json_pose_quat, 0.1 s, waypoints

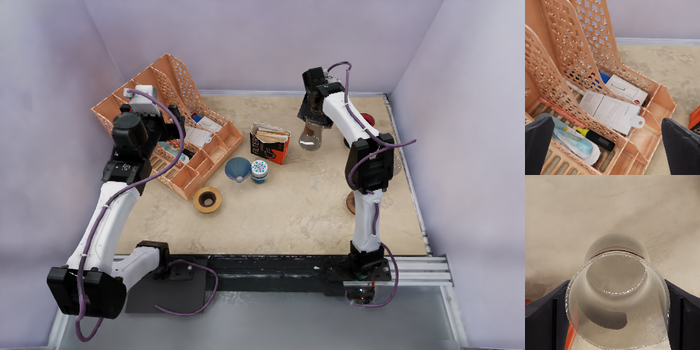R 494 -197 145, 52 -23 -82, -41 -91 -1, 71. L 356 273 317, 98 -8 -20, -6 -100 7, 91. Camera -187 4 955, 49 -1 -87, 0 -100 1
{"right": {"position": [0.494, -0.197, 0.145], "rotation": [0.058, 0.933, -0.201, 0.292], "gripper": 0.071}, "left": {"position": [0.356, 0.273, 0.317], "rotation": [0.048, 0.773, 0.000, 0.632], "gripper": 0.091}}

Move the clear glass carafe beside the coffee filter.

{"right": {"position": [0.511, -0.208, 0.142], "rotation": [0.107, 0.898, -0.291, 0.312], "gripper": 0.051}}
